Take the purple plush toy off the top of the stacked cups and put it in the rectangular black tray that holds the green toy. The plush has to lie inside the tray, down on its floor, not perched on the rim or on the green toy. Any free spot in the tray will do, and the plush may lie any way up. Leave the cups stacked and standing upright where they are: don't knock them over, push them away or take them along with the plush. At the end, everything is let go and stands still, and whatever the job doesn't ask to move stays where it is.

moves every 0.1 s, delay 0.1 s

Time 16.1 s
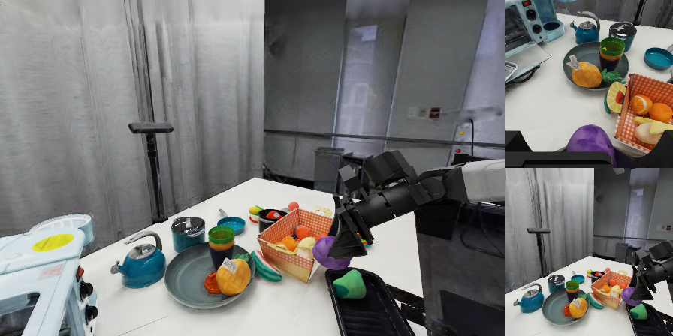C515 R546576360420557520526501597055

R534528482498506493500
R539535478498507492500
R532528482498506494500
R527531485498506494500
R524535487499506495500
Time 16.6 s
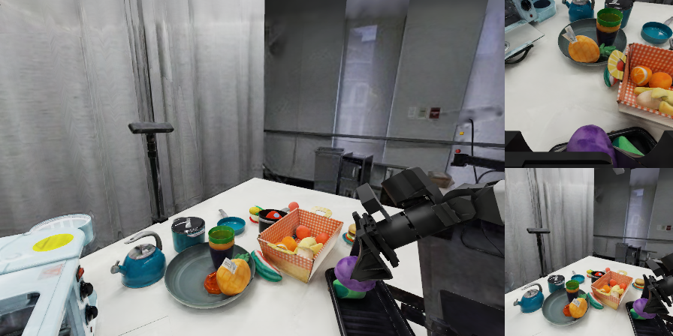C515 R557585353427563525532501595055

R526541487499506495500
R520532492501505497500
R512523499504504500500
R504517504506502502500
R503517505506502503500
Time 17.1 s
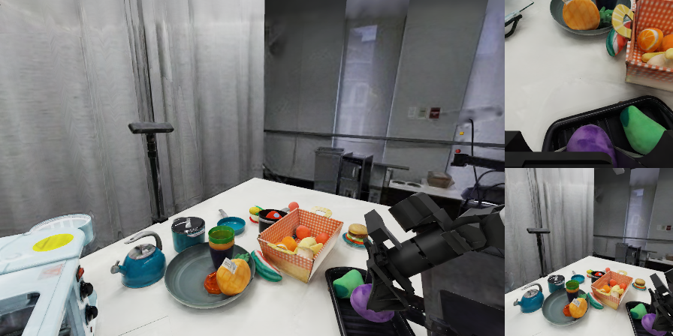C515 R565599347434571524537503593055

R502516504505501503500
R502515504505501503500
R502514503504501502500
R502513502503501502500
R502513502
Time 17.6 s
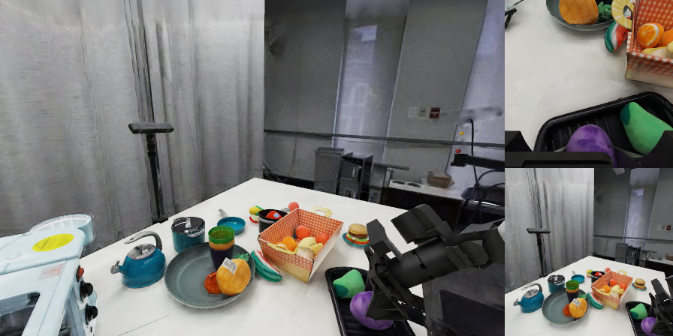C515 R566604348433569527538501592055

R502513502
R503514500
R502510500
R502507500
R502505500
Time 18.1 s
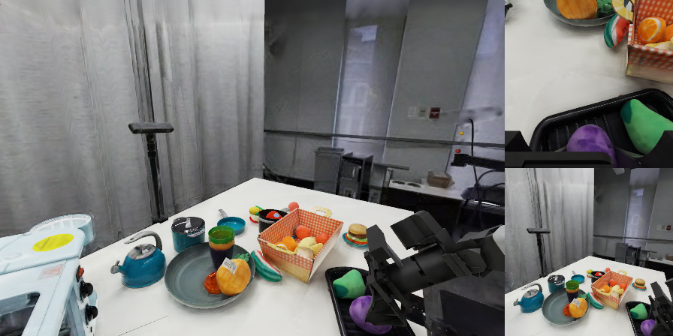C515 R566607348433569527538501592055

R502505500
R502505499
R503506498
R502505498
R501502498
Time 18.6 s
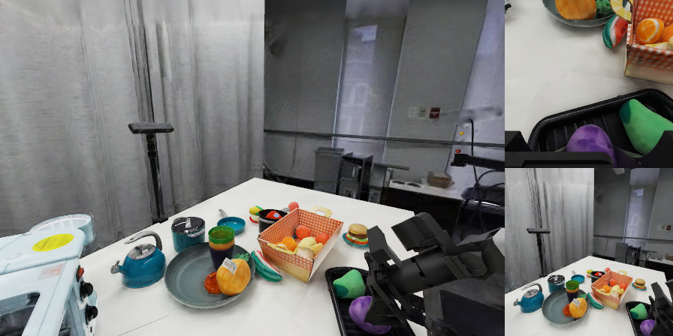C515 R566608349433568528539500592055

R501501498
R501501498
R501501498
R501500498
R501500498
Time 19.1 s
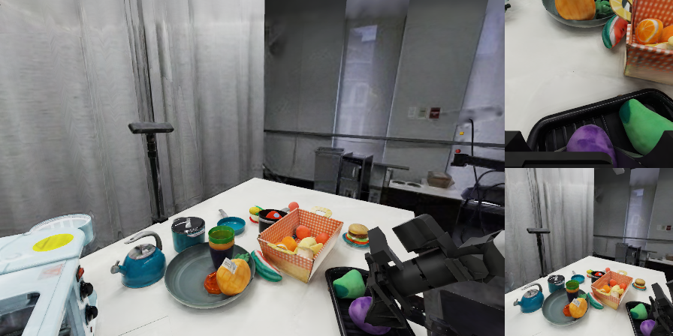C515 R566608349432568529539499592055

R501501498
R501501498
R501501498
R501501498
R501501498
R501501498
R501501498
R501501498
R501501498
R501501498
R501501498
R501501498
R500501498
R500501498499500499520
R500501498499500499520
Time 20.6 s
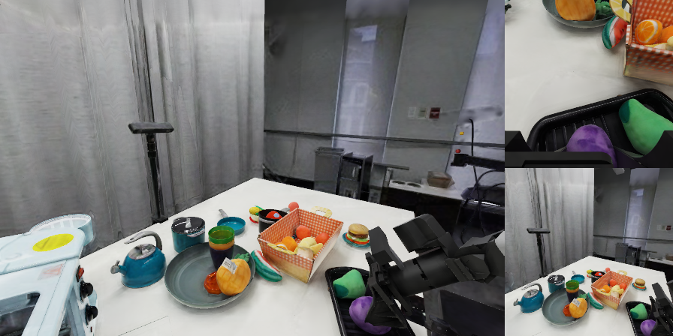C515 R567608349432567529539499592055

R500501499499500500512
R498499502
R497498503
R497498503
R497498503
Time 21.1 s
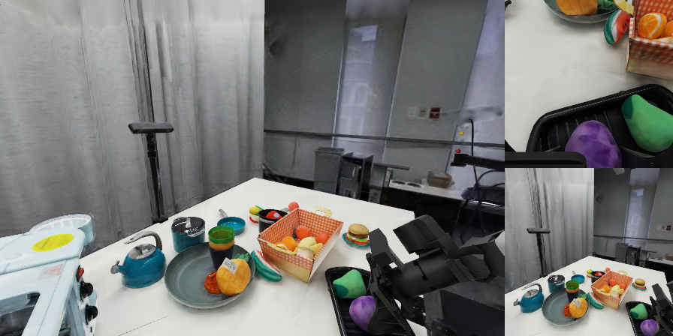C515 R567609347433569528539500592074

R497498503
R502485501
R506472500
R509454498
R509441498
R507433496
R508434491498498498500
R508458488496498497500
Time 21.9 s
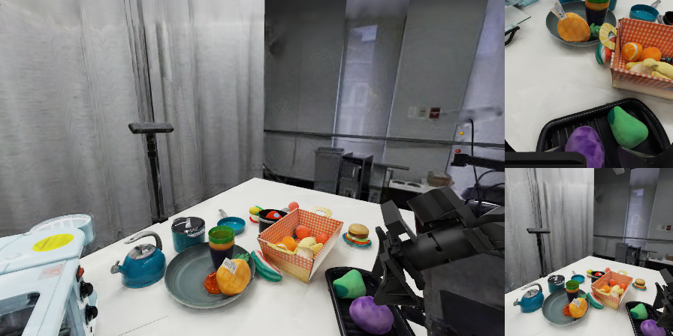C515 R569590349431565533540497591074

R508481487495498497500
R509500487494499496500
R507502489495499497500
R504498494497499498500
R503496496
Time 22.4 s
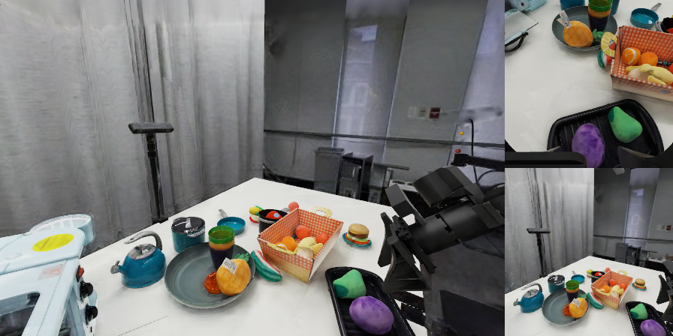C515 R571583347432567530539499592074

R501495499
R500494501
R499494502
R499497502
R499498501
